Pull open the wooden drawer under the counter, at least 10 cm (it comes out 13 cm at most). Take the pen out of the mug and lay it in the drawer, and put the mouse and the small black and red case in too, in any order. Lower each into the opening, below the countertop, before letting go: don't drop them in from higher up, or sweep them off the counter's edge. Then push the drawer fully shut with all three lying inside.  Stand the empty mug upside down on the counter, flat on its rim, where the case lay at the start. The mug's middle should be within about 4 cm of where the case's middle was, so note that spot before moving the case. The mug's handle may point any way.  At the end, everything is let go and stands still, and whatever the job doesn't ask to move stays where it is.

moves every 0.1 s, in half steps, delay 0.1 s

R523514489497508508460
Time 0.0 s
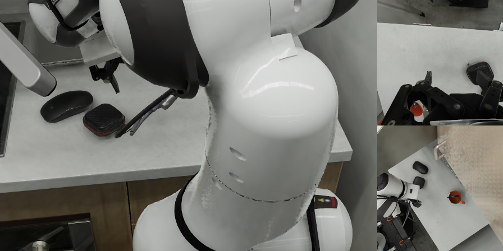C542 R480662463524596511405526481083e511552355

R547528477495516516460
R557532476494516519460
R551530477494516519460
R546530475494518519468
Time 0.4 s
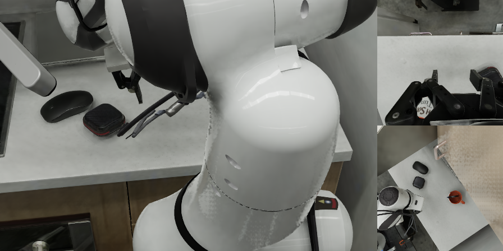C542 R488667460517598506402517489063e512551353

R549528478495516516477
R550528475495516516485
R548528474494516519494
R549528478495514518500
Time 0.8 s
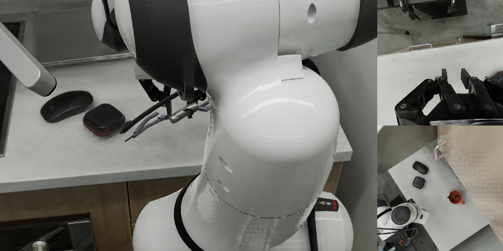C542 R497673455505600499400505502030e514551351

R549530478495516518500
R546530475494518519500
R547528477494516519500
R548532479494520519500
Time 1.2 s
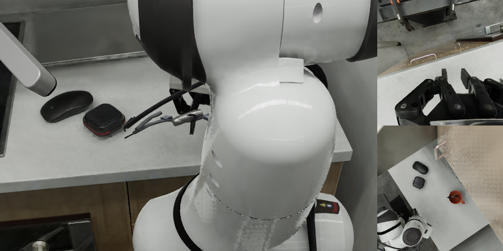C542 R508679450492599494401492515030e517551351

R541538475495524521500
R530528483496514515500
R523528484498516514500
R514532482495526518500
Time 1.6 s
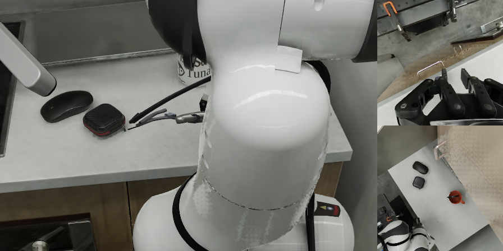C542 R518686445477597492407480531030e520551355

R520546472495532521500
R518544478496530520500
R502538481496530520500
R497540481496532520500
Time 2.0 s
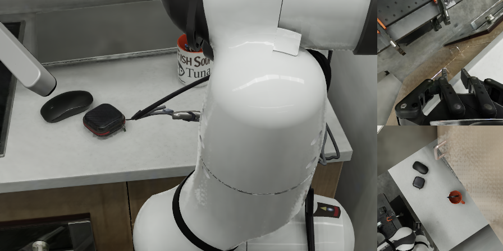C542 R521694440464593495418471549030e522552359

R497542481497532517500
R492540484497532517500
R488538484497532517500
R489540483497532517500
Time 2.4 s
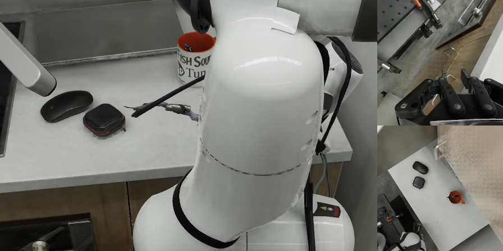C542 R520702436451587502437463568030e523552366

R489540483499532516500
R490540485499532516500
R493536490503534514500
R496534495504534513500
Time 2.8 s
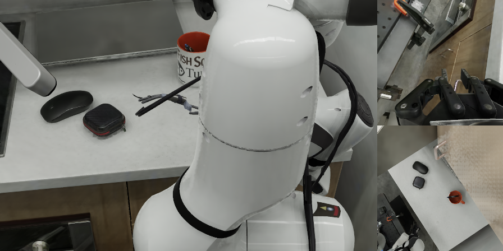C542 R517710432442581513460459582030e524554375

R500530504509534509500
R504526509510534506500
R510520520514536502500
R511516523516534501500
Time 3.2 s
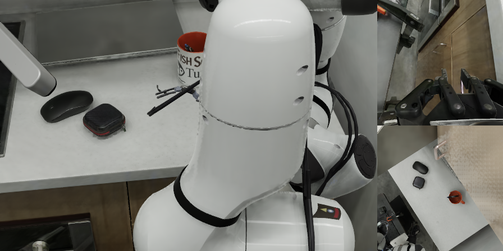C542 R518716432442576531486453587030e525557384

R514512529518534496500
R515512531518532496500
R510516533520526495500
R507522532519518497500
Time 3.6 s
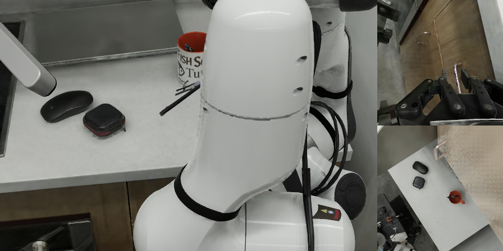C542 R521718438454571553506443582030e526559388

R504522527515514499500
R500518522513506500500
R497512517511502499500
R500512513507500501500
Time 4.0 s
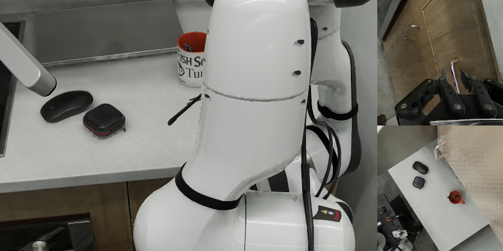C542 R521722443460564566514433573030e527564398

R500512513507500501500
R500510513507500501500
R498512510507500501500
R496512511
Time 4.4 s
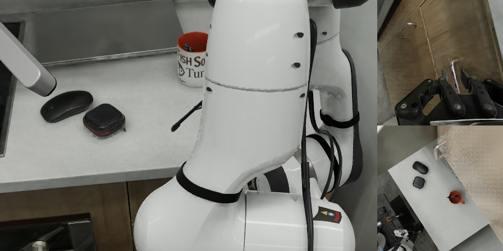C542 R521724445460561569514430570030e528568403

R500506509
R500502504
hold
hold
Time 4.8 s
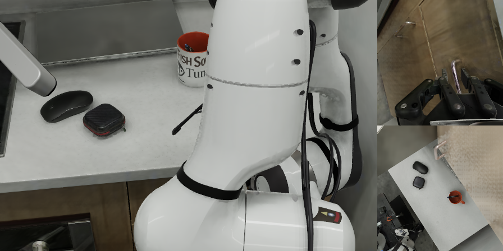C542 R521726447459559570514429569030e529570405

hold
R500498500502502499470
R500498500502502499470
R500500500502500499473
R502500499500500500482
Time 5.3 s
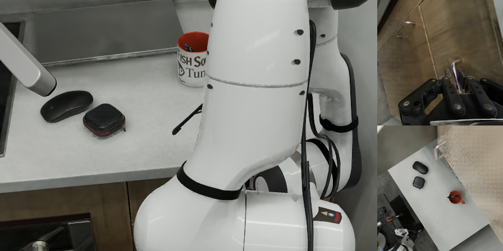C542 R521726447460559570514428568016e528569405

R503504483484500499486
R505504469470500497486
R507504454462500496486
R507504452465500497490
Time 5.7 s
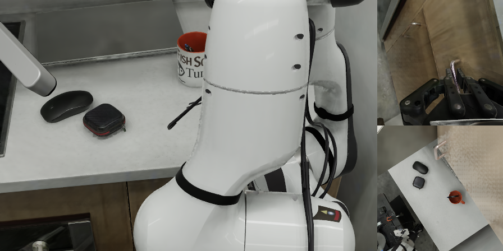C542 R521726443461568562513437577014e527566401

R508504443470500502490
R508504431470500502490
R510502421479500503490
R510502426489502505490
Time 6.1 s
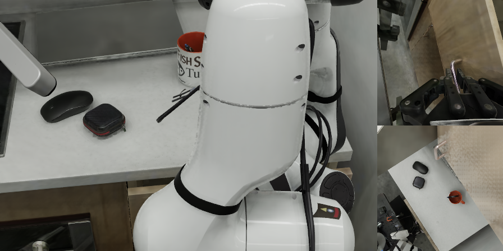C542 R522726434461578548512453587014e525562394

R508502443495502504490
R506502457
R504502467496502502490
R504502467
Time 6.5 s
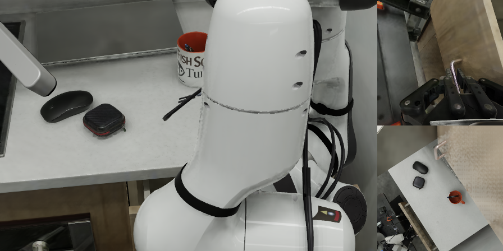C542 R524726423459580544513457590014e527560391

R504502467
R504502480
R502502486
R502502486
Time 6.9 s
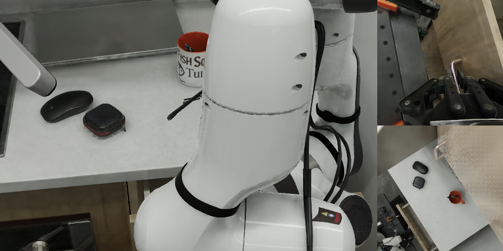C542 R524726418459580543513458590014e528560390

R504502480
R504502476
R503502479
R502502486
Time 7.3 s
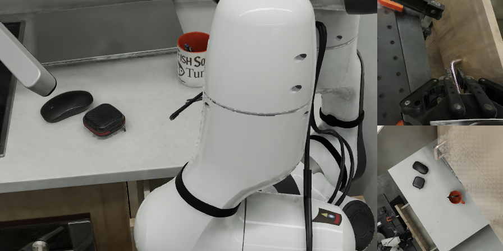C542 R525726415459580543513458590014e529560389

R503502492
R502502495
R502502495
R502502495
R502502495
R502502495
R502502495
R502502495
R502502495498502501514
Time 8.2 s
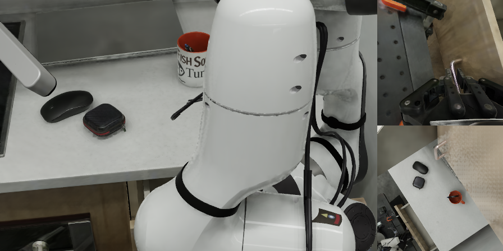C542 R525726414459580543513458590014e529560389

R502502495498502501513
R492490484491488509513
R480478478489470514507
R478466482486466518500
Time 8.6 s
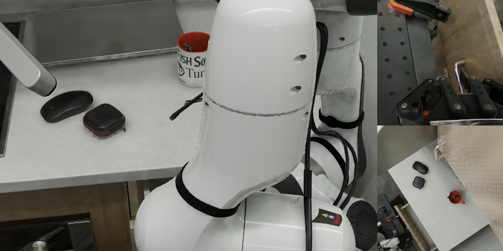C542 R524726412456580540512461591027e530560389

R475462481489470519500
R465456484492470524500
R461448488495472527500
R459442493495472527500
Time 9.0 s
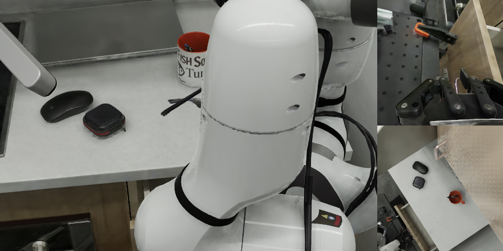C542 R517717408435574519492469595027e529556379

R457440494494472525500
R453434523498476510500
R450428549504480494500
R444426572508488476500
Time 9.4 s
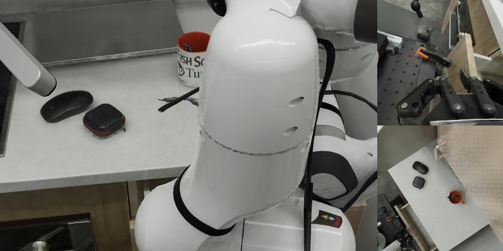C542 R508705411425566505478468592027e528553368

R449434577508494467500
R454442578509498464500
R453442581509496464500
R456440582511496463500
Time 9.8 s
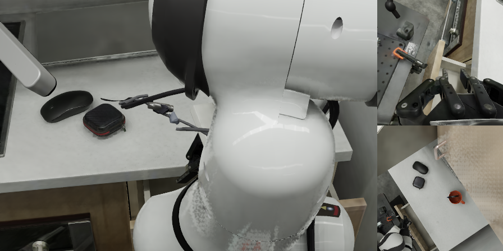C542 R498691427441581507466468588027e520552343

R456438582509498464500
R458442583507498465500
R463444587508496467500
R479456579506494477500
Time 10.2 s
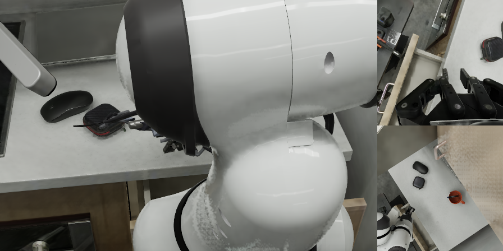C542 R489678445464592513456471585027e515553338

R492468569504494485500
R499474561503494487500
R493480541502496490500
R495482540502496495500
